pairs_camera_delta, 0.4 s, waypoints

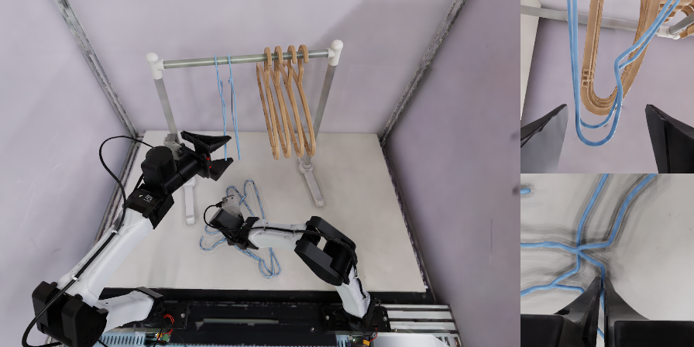R -94 218 990, -25 1 97, 92 -30 24, 3. L -92 -64 738, 60 -59 54, -1 -68 -73, 74. Camera 958, 1 -57 -82

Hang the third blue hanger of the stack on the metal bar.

R: position x=+6 y=-19 z=-34 rotation rx=-0.1 ry=+0.0 rz=-1.6 grip=-3 | L: position x=-40 y=+43 z=-17 rotation rx=+4.1 ry=-2.4 rz=+8.7 grip=+1
